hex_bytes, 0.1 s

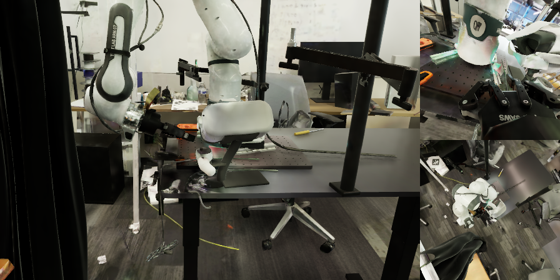R -61 338 1026, 92 38 9, 22 -32 -92, 36. Camera 435, 0 32 95, 100 0 0

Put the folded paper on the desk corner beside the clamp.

80A7FF7FE8008008008E3
